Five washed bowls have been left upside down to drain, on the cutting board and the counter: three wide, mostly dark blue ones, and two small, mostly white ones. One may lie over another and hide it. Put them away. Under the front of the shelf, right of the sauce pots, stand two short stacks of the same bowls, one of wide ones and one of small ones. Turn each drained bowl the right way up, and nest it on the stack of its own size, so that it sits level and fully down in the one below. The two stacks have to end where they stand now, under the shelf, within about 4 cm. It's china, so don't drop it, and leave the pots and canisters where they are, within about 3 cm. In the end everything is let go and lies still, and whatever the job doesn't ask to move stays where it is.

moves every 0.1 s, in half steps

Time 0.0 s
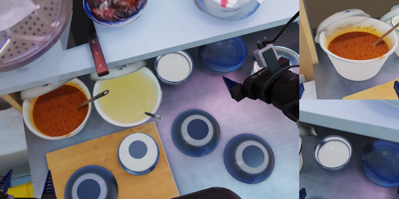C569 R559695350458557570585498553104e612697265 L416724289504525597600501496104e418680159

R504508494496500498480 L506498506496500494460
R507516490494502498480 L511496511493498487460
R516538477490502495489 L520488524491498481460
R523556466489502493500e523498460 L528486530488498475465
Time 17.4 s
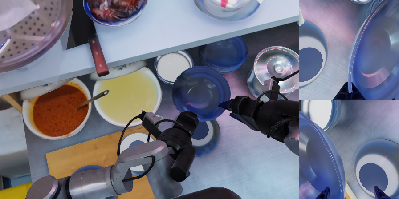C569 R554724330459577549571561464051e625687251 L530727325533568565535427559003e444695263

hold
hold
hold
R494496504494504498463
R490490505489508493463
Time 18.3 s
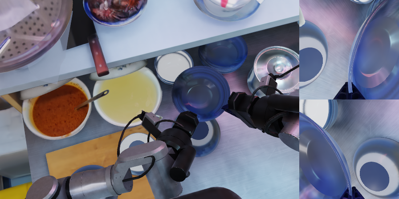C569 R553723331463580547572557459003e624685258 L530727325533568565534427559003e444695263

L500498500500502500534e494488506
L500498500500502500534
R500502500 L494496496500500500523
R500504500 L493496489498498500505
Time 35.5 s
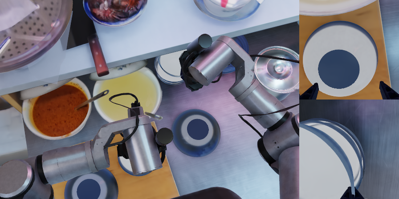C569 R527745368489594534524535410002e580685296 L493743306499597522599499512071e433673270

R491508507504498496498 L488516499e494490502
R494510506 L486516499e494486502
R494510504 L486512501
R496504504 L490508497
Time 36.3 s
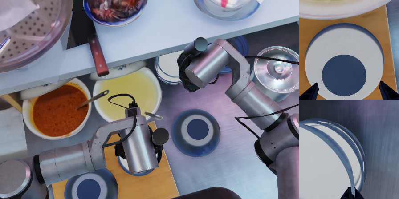C569 R526748369490593534525536410002e579686296 L491746306499597522599499512071e432672270

R498504502 L490510497
R496504502 L492508497
R498502502 L492506497
L494506498
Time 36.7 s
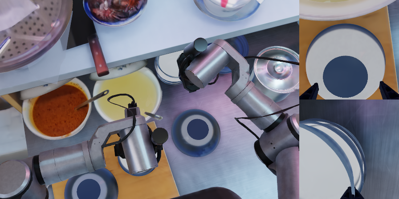C569 R526749369490593534525536410002e579686296 L490747306498597522599499512071e432672269

L494504496
L494504496
L496504498
L496504498
hold
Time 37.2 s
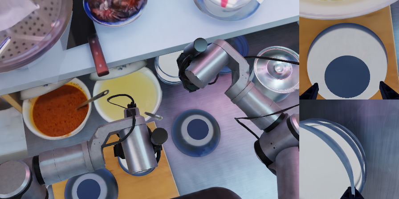C569 R526749369490593535525536410002e578686296 L490747306498598522599499512071e431672269

hold
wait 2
R496506498498500498498 L500506498
R496510496496500498498 L498514496
R496510496494500498498 L500516498
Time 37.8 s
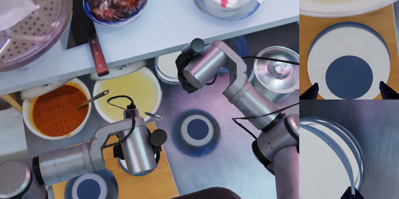C569 R526750368491594533526534410002e577686296 L489749306498598522599500512071e431673269

R498510496494502498498 L500514498
R494510496 L502512500
R496508498496500498498 L502512500
R500504500 L502506500
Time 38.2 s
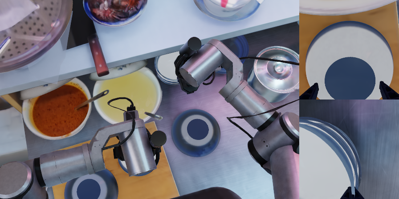C569 R525752368493595531526531409002e575686297 L489751305498598522599500512071e431674269

R500502500 L502506500
R500506498 L502508500
R498506498 L502508500
R498502500500500500514 L502504500500500500460
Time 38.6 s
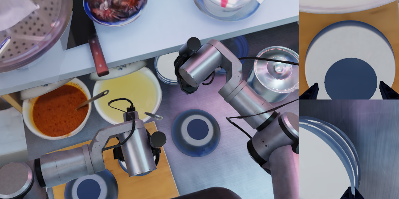C569 R525753368493595531526531409004e574686297 L489753305498598522599500512064e431675268

R500496502500500500511 L504502502500500500460
R500498502500500500507 L502502502500500500474
L502502500500500500476
L502502500500500500476
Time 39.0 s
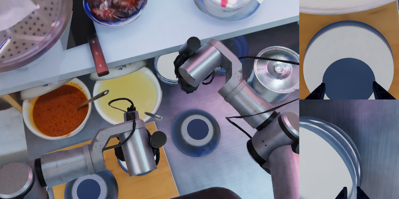C569 R525753368493595531526532409012e574686297 L489753305498598522599500512056e431675268

L502502500500500500476
R500492496 L504492498
R502484494 L506482496500500498490
R507464487 L515460489499496484490
R510446477498500504500 L521442486500492474490
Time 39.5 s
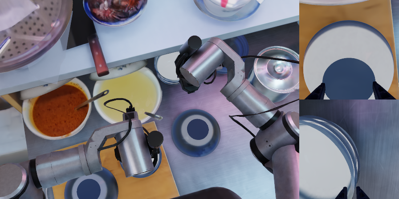C569 R526747366493595530526531409012e578685296 L491748303504598520599493514056e428674267

R521442462497498514500 L524440480501490468490
R534444450496500524500 L530442476499490462490
R545450441496500530523 L528444476499490462490
R545452437496498532523 L528444476499490462490
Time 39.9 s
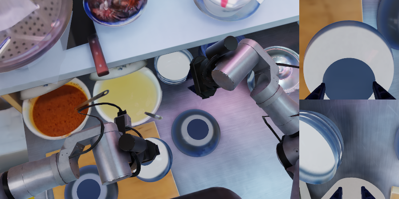C569 R532736355475593527522532408028e594686290 L496736298528594520592468522056e417673260

R549454436496498532512 L530442478499488462490
R549452436495498534500 L529442484499488462490
R551454438495498534500 L533442493499490462490e469522457
R551454438496498532500 L532444501499488462490e477526460
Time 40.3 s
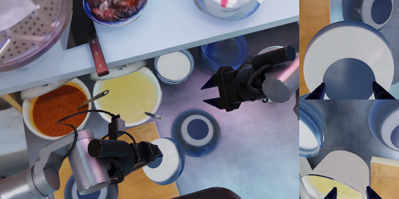C569 R541726341451585522516533407035e611688275 L503725295551583522578445530056e410676251

R551454438496500532500 L535444509499488460490
R551454440496500532500 L533446515499488462490
R548460446496500530500e525520432 L531452518501490466490
R542464449494500526500e514520443 L527458520500490470490
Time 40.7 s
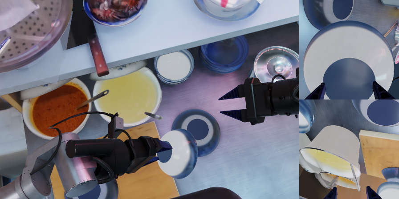C569 R550717330435573519510534406035e619691262 L509716297568569525560428535056e407680246

R531470458494500522500 L521468518498492476490
R533470460496500520500 L523468520498492476490
R536466453496498524500 L526464526500490472490
R531472460496500522500 L524468524500492474490
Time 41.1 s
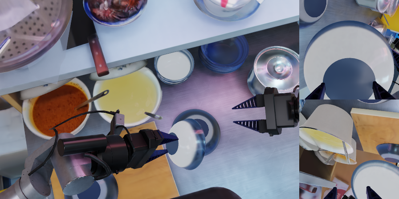C569 R557709320422560516505532405035e621694251 L514709301579554529542418540056e408686243

R529472460494500522500 L522470524498492474490
R530464450494498524500e516490451 L526466528498492472490
R527470460496500520500e520484453 L522470524500492476490
R515470459494500522500 L524470526500490472490
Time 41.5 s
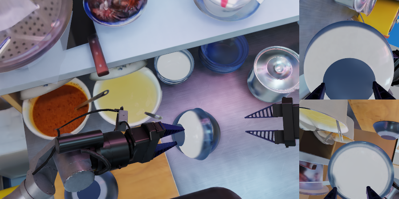C569 R561702311412546513501530404035e623694243 L519704306586539533523413543056e411692241

R504460448494498532500 L528464530499490464490
R483470461493498534500 L526468528497488462490
R466482477494498532500e486520473 L522474528497486462490
R459490489493498534500e485520483 L519480520498490470490e540550479
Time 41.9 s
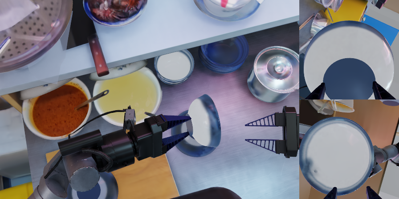C569 R557696304403524510496526403035e619698237 L525698311590517540497411545056e417701237

R460498493493496534500 L515482519498494478490
R466498497493496534500 L511478517499496488490
R470496500493496534500 L509480517
R474496498494498528500 L509480511
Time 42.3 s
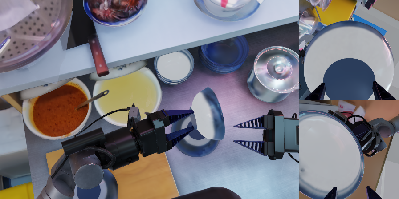C569 R550695304400501508493520402035e613705237 L527695314590511542489412546056e421705237

R478496498496498520500 L509482509
R484498501499498510500e498502498 L507486509
R486498499e506494498 L507486509
R488500497 L507486509
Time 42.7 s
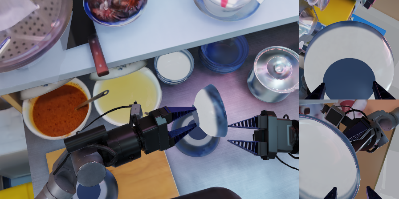C569 R547695304400494507492519402035e611707237 L529694315590511542489412546056e422704239

R488500497 L507484509
R488502499 L508486507
R488500499 L506488504
R488500499 L504490502
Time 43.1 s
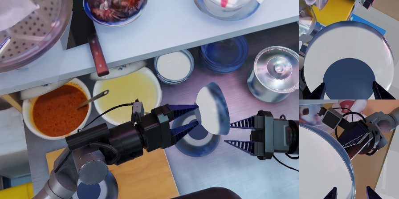C569 R545695304400494507492519402035e611707236 L530693316590511542490412546056e423704241

R488500499 L502492502
R490498499 L502492502
R494498500 L502492502
L502494502
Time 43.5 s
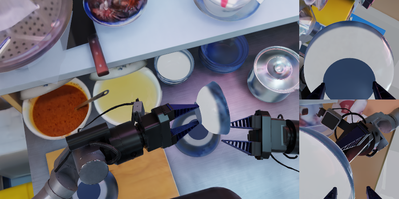C569 R543695304400494507492519402035e610708236 L530692316590511542489412545056e423704241

L500496502
hold
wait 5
R502500500496502500479
R504500500494502502479
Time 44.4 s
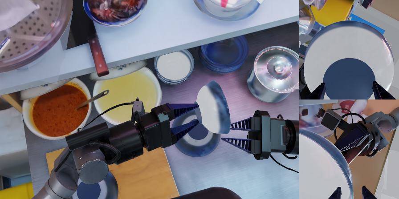C569 R543695304400494507492517402021e610708236 L530692316590510542489412545056e423704241

R502502498496500502475
R502500500498500500484
hold
hold
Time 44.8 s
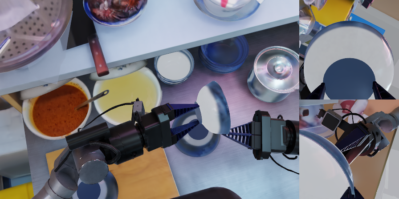C569 R543695304400494508491516402002e610708236 L530692316590510542489412545056e423704241

L500498500500500500517
L498500500500500500517
R506502500 L492500497500500500513
R510500505 L487506493
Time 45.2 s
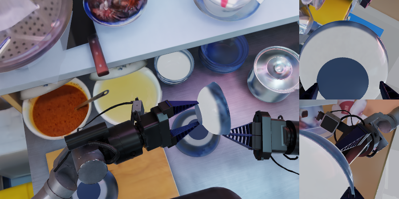C569 R543695304400495507492516402002e610707236 L529691316590509542488411545071e423703241

R515514517503502488498 L477512488
R518526527508502479498 L471516484
R517536535508504471498 L468522479500502504500
R515542539509504467498 L466524477501502508500
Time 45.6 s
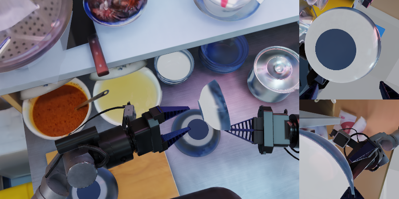C569 R547703309401513509494521402002e615703240 L523693313590511542490411544071e419703236

R515542539509504465498 L458532471502508520512
R513542539509504465498 L451536464504514528512
R504522522506502480498 L468520479503508518507
R502522522505502482498 L468522477502508520500
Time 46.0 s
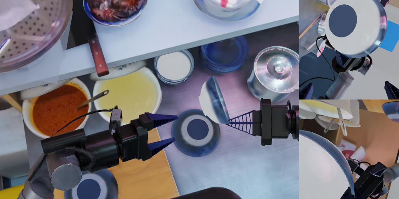C569 R550711316406533512496526404002e618699245 L515699308590524536507410542083e412698233

R507538533506504470498 L457534465504512530500
R504522524506502480498 L466522477504508522500
R502522522506500480498 L468522475504510522500
R505538535508502471498 L454534466504514530500
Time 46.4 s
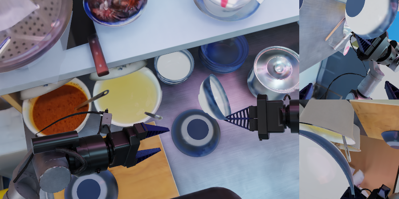C569 R551718321415550516500530405002e620695248 L507705302587539530527412538083e406692232

R500520526508502481498 L466524477502510520500
R496520526506502480498 L468526477502510520500
R497534538506504468498 L452538468504512530500
R496518528506500478498 L466526477504508522500
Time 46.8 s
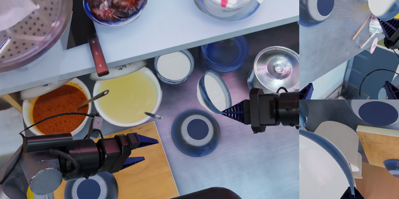C569 R552724328425564520504533406002e622692253 L499710297581553525544417533083e402685231

R490518529508500481498 L466526477504510522500
R488532545508504471498 L452538470504514530500
R488516531506500480498 L466528479502508522500
R481512537505498484498 L471528482502508520500
